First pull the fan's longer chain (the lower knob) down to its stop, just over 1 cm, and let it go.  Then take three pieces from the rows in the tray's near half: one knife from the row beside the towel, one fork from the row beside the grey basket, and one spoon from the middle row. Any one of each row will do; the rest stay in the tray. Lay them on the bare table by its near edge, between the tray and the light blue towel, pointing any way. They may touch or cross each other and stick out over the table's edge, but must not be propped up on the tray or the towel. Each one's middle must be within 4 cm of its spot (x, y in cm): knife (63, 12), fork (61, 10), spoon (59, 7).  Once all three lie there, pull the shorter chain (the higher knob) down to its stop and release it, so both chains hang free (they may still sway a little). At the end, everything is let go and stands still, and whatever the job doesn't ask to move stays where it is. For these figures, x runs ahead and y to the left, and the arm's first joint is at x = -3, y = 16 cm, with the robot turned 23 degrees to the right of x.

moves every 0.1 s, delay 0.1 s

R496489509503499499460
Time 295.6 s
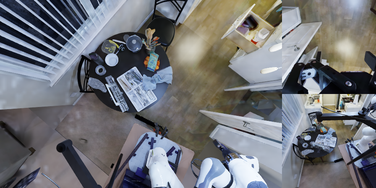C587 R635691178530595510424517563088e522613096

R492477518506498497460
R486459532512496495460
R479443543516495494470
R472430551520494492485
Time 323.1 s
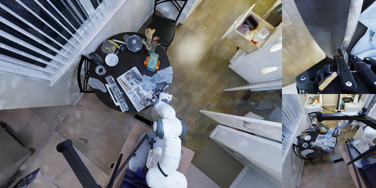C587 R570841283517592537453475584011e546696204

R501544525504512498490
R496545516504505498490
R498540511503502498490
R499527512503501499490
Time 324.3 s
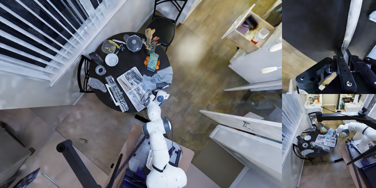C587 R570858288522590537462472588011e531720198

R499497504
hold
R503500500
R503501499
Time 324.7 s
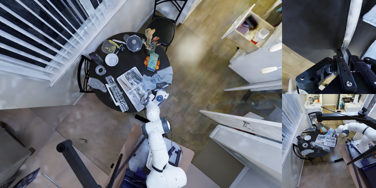C587 R569858289522590538462472588011e530720197

R502500499
hold
hold
R500499500500500500514
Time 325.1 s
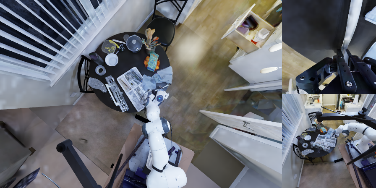C587 R569858289522590538461472588011e530721197

R500499500500500500507
R500499500500500500507
hold
hold
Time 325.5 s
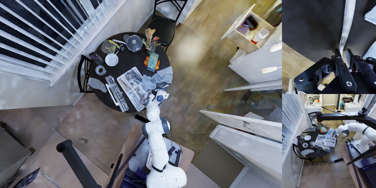C587 R569858289522590538461472588018e530720197

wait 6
R500486500
R500473500
R491458493497494500500
R480447484494489500500
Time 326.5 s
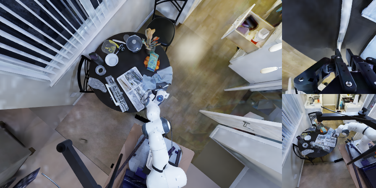C587 R570854290523589540460471587018e531715199

R460456469488477500506
R443469457483467499506
R434482448480460498506
R434491444480457497500
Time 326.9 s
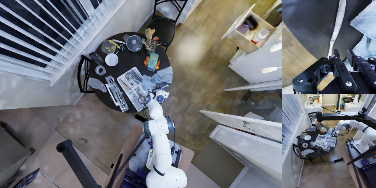C587 R558844285514593534438481576024e531700204

R437496443479456496500
R440496445479456496500
R442495448479455496500
R445493450480455496500
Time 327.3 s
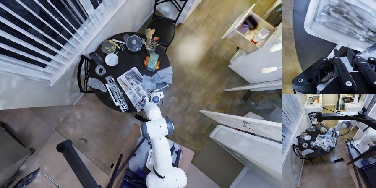C587 R540846273506597522413494550024e527690204

R448492452480455495500
R450492452480455495500
R451492452480455495500
R451492452481455495500
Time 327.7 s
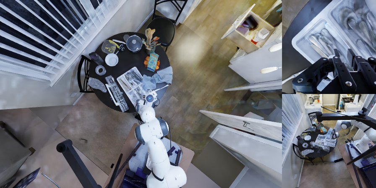C587 R522846260502600505400502507024e518685201

R450493452481455495500
R449493451482455495500
R451495454484460495500
R454496457486464495500
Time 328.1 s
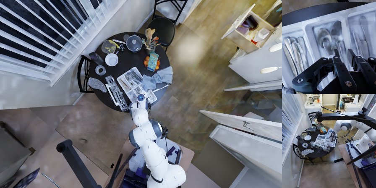C587 R502846245507599486409501459024e506682197

R464499466490475496500
R472502474494484496500
R486502486497491497500
R497502494498494498500
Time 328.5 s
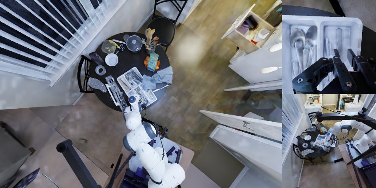C587 R491846236512597481418499443024e499681193

R504502499499496498500
R506502500499497498500
R506502500499497498500
R505502499499497498500
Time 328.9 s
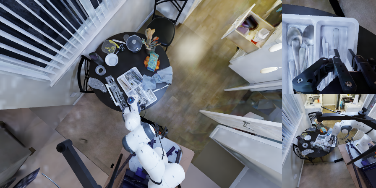C587 R490846235513597481419499441024e498681192

R504502499
R502502500
hold
hold
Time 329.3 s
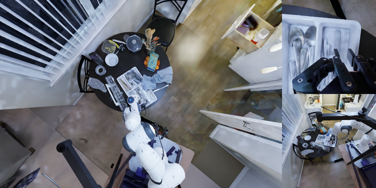C587 R491846235515597480421499439024e498682193

hold
hold
hold
hold
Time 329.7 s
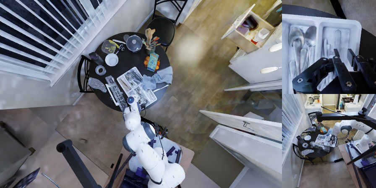C587 R491846235515597480420500439024e498682193

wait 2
R503506496
R507513492
R508519492
R507523494
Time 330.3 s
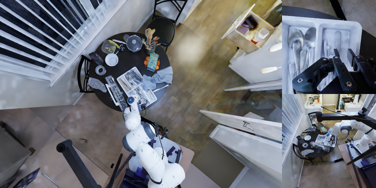C587 R492848233516597479420500440024e498684193

R503524499
R500524503
R498521504
R497518505
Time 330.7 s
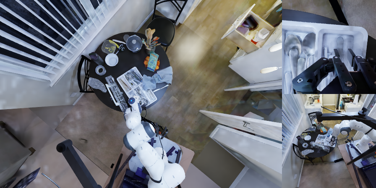C587 R494855232516596478420500439024e499689193

R496514504
R496511504
R496509504
R496508503
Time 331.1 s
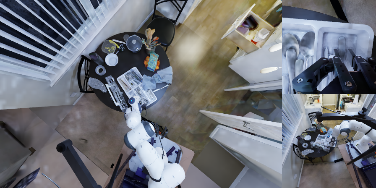C587 R494858232517596479421500439024e499693193

R496508503
R496508502
R496507502
R496505502
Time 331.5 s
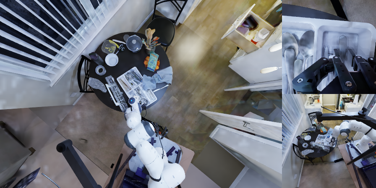C587 R494859232517596479421500439024e499694193

R496505502
R496505502
R496505502
R496505502
R497504502
R497504502
R497504502
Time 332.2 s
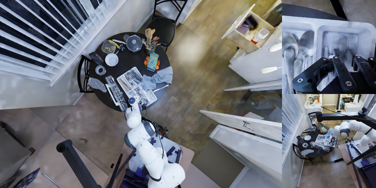C587 R494859232516596479420500439024e499694193

R497504502
R497504502
R497504502
R497504502
R497504502502499502476
R497504502502499502476
R497504502502499502477
R498501502502499502487e501500501
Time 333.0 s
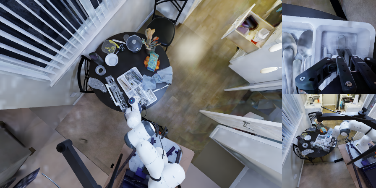C587 R494859232516596479421500439013e499694193

R498501502502499502487
R498501501502500502487
R498501501
R498501501
R498501501
R498501500
R500493499
R501485497
R501472497
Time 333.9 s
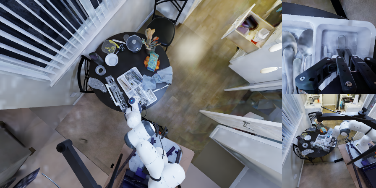C587 R493859233515597480421500439013e499693193

R501460496
R501450494
R501444492
R502453490497499500490
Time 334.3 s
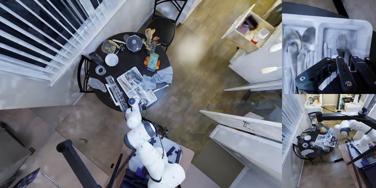C587 R493853235514598483420501440013e499688193

R503465488497499499490
R504477487496498499490
R505484487496498499490
R504487487497498499490
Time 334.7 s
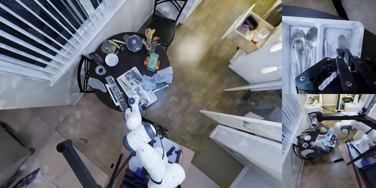C587 R492847235514598483420501440013e499682193

R503487489497498499490
R502487491497498499490
R501488494
R500491497
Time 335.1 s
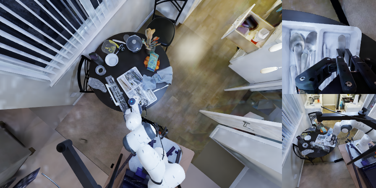C587 R493845232514597481421500439013e499679193

R501496499
hold
R502503501
R502504502
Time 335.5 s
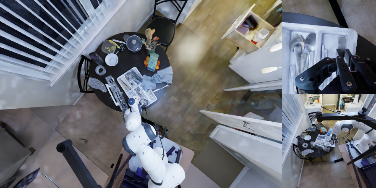C587 R493843231515597480421499439013e499677193

R501504503
R501504503
R500504502
R499504502
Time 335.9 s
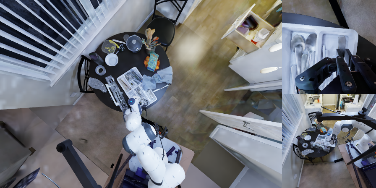C587 R494843231515597480421499439013e499677192

R499504501
R499504502
R499503502
R499503503
R498502503
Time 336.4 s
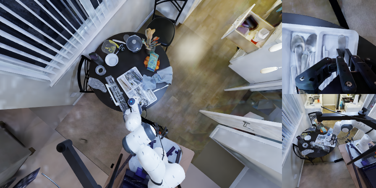C587 R494843231515597480421500438013e499678192

R498501502
hold
hold
hold
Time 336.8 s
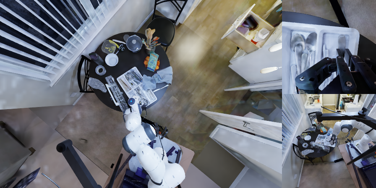C587 R493844232515597480421500439013e499678193

hold
R510499506500507500490
R520499512500514500490
R534498522500525500490
R544498529500533500490
R551498535499540501490
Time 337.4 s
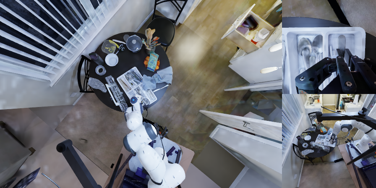C587 R501843237512597479411501454013e503679195

R553498537499545501490
R552499537499547501490
R550500537499547501490
R548500536499547501490
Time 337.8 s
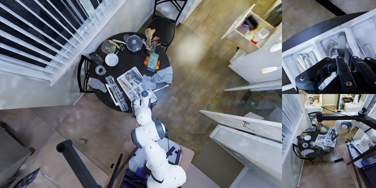C587 R516842247502597476400500492013e514680200

R547501535499548500490
R548501536499548500490
R549501537499548500490e543516509
R551501538499547500490
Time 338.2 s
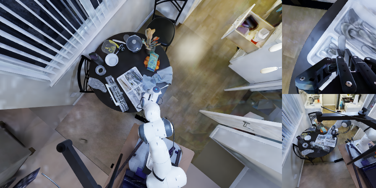C587 R534841259489597479411500545013e527683204

R552501539499548501490
R554504540499547501490
R555508541499547501490
R539526533499535501490
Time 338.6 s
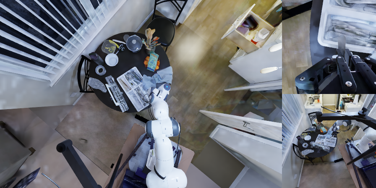C587 R548841269481597485436499577013e537688205

R522544523499524500490
R506550513499514500490
R497550508499508500490
R495539507500505500490
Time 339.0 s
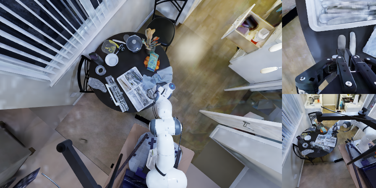C587 R556850274478597489456500590013e543700204

R497527508500504500490
R500513508500504500490
R502504507500504500490
R504500505499503500490
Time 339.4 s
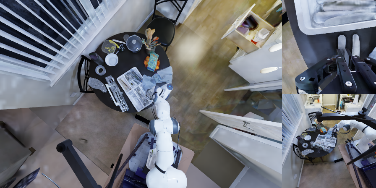C587 R553859275478597490457499590013e544711202

R505498503499503500490e509501499
R506499502499503500490e509500500
R507500500499503500490
R506500500
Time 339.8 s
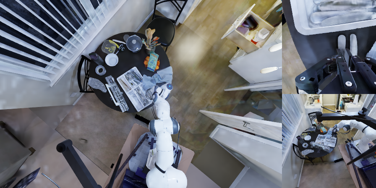C587 R553858276478597491458499591013e544711202

R505500500
R502500500
hold
hold
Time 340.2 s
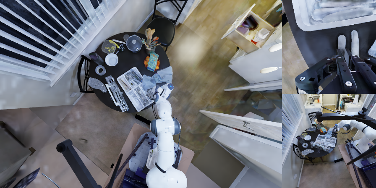C587 R555858276477597490459499591013e546711202

hold
hold
hold
R501500500500500499514
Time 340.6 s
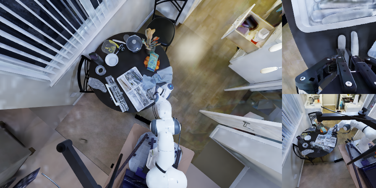C587 R554858276477597490459499591013e546711202

R501500500500500499507
R501500500500500499507
hold
hold
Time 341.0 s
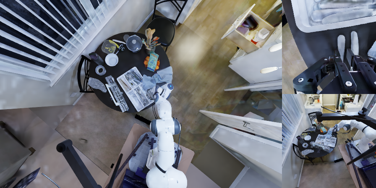C587 R554858276477597490459499591021e546711202

hold
hold
hold
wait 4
R500487500
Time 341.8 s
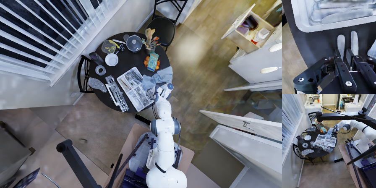C587 R555858276477597490459500591020e546711202

R500473500
R494456496500494499500
R488442490500488499500
R478450481501474498505
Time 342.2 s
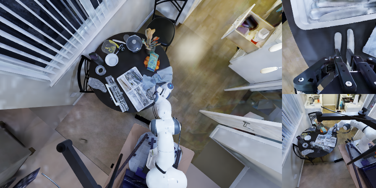C587 R555854278479597492457499590020e544707203

R471463473502464497505
R467479467503457496505
R466490465504454495500
R466495466504453495500
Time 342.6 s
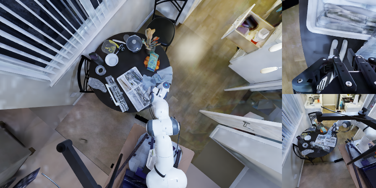C587 R547844276488599490429499571025e537693205

R467495469504453496500
R468493471503453496500e482473498
R469491473503453497500e484473497
R469490473503453497500
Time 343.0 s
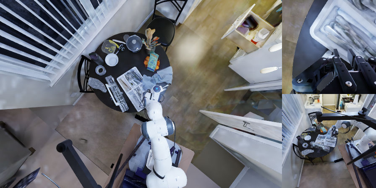C587 R536846269502600493403504524025e527689204

R470490473503453497500
R469490472503453496500
R468490471503454496500
R465492470503456496500
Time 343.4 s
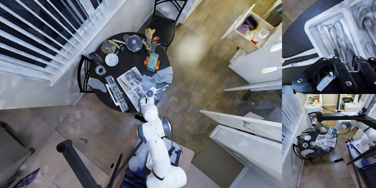C587 R527846264509600501403509477025e520686202

R465493469502459496500
R469495470501470497500
R473496473500481497500
R485494481499489498500
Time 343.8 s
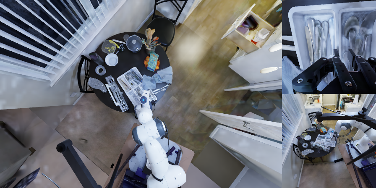C587 R516847258511599507415513449025e513686200

R495493488499493499500
R503492493499496499500
R507492495
R507493494
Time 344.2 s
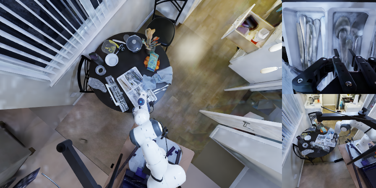C587 R512848256511599508418514445025e509686199

R505493493
R503493493
R501494495
R500495497
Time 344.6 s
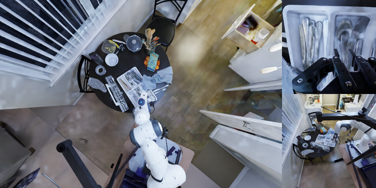C587 R514847255512599508419514443025e509685199

R500497499
hold
R499502500
R499503500
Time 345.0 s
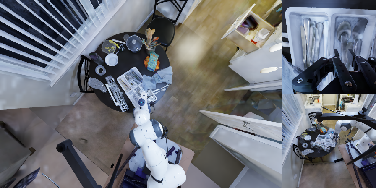C587 R514845254512599508419514443025e510683199

R499503500
R499503500
R498503500
R498503500
R499502501
R499502501
R500502501
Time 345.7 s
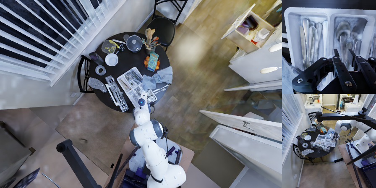C587 R514845254512599507419514443025e510683199

R500502501
R497512502
R495521502
R495527503
R496531504
R498528504
R498525505
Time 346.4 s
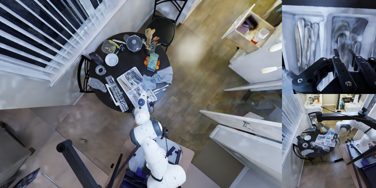C587 R513852253511599507420513442025e510689199

R498519505
R498514505
R499511505
R499510504
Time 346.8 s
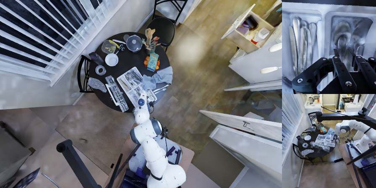C587 R512856253511599507420514441025e510693199

R499510504
R499510503
R499508503
R499507502
